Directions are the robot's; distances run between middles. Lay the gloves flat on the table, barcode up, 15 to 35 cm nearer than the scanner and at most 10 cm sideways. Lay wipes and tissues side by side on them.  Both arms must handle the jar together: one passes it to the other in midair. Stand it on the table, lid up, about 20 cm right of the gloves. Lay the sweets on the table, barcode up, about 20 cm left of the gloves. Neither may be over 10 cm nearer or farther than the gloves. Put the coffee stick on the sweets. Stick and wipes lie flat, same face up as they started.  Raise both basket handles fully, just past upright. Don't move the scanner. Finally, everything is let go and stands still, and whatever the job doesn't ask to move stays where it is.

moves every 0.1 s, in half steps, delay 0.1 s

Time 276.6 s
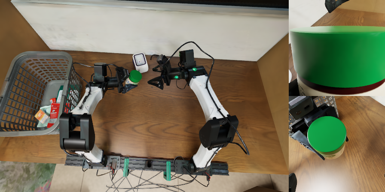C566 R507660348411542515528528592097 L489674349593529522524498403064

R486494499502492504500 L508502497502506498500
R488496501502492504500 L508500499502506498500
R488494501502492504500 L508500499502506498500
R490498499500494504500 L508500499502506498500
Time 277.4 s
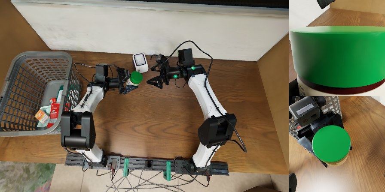C566 R505659348409540511524528593097 L490676348594528519521497402064

L500492506
L500492506
L500494504
L500496502
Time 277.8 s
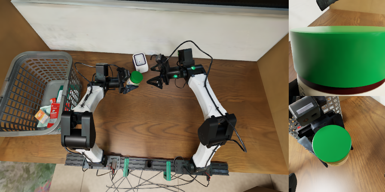C566 R505659348409540511524528593097 L490675349594527519521497402064

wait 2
R472506498503502492500
R447512493507502486500
R450512495505504486500
R458516501503508486500
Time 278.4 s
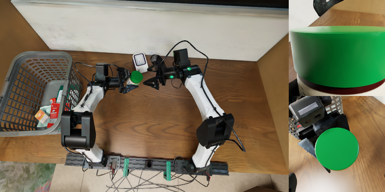C566 R499660347410542510522525594097 L490675349594527519521498402064

R471518510501510488500
R475520512501512488500
R481518509499510490500
R483518511497508492500
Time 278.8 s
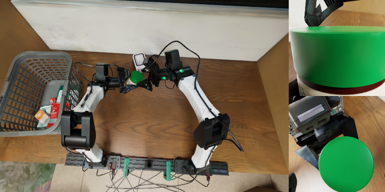C566 R492661346412546511523521595097 L490675349594527519521498402064

R489520515498508496500
R489518517500508496500
R489514511498508496500
R489516509498506496500
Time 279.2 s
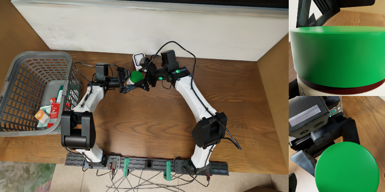C566 R489663347413547512525521595097 L490675349594527519521498402064

R489518511498506498500
R489516513498506498500
R495514508498506498500
R499512508498506496500
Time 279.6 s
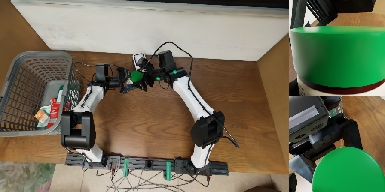C566 R487665347413547512524521595097 L490675349594527519521498402064

R503508508498506496500
R505508508498506496500
R505506508498506498500
R504504506498506498500
